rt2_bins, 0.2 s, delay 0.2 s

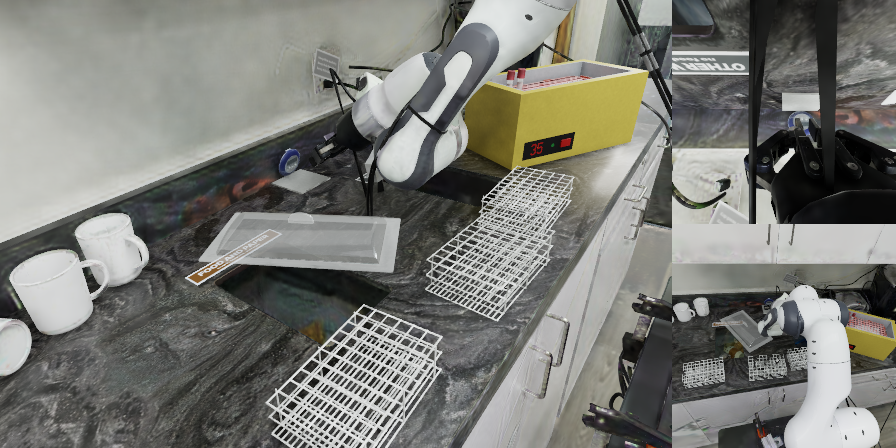R 810 101 60, 79 10 -60, -13 99 0, 18. Camera 105 671 414, 66 -57 -49, -68 -73 -7

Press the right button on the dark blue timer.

0 137 129 122 128 128 129 254
